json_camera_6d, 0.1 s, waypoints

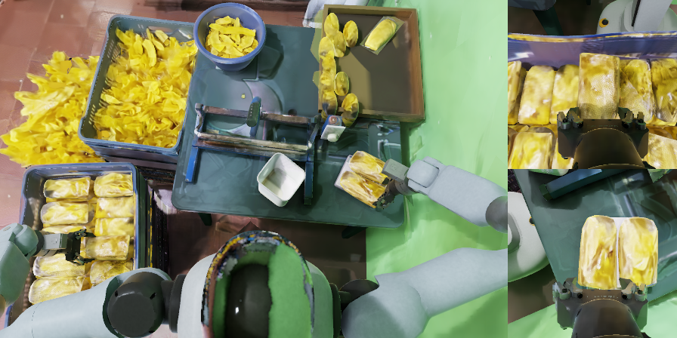R 427 87 1264, -11 24 96, 48 -84 26, 82. L -553 277 1283, 34 25 91, 6 95 -29, 74. Camera 1297, 1 -29 -96
{"right": {"position": [0.427, 0.087, 1.264], "rotation": [-0.869, -0.494, 0.018, 0.481, -0.837, 0.262], "gripper": 0.082}, "left": {"position": [-0.553, 0.277, 1.283], "rotation": [0.940, -0.157, -0.304, 0.065, 0.954, -0.292], "gripper": 0.074}}

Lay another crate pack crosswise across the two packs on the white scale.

{"right": {"position": [0.422, 0.077, 1.238], "rotation": [-0.865, -0.501, 0.020, 0.488, -0.833, 0.263], "gripper": 0.083}, "left": {"position": [-0.554, 0.264, 1.247], "rotation": [0.936, -0.161, -0.313, 0.069, 0.955, -0.287], "gripper": 0.033}}
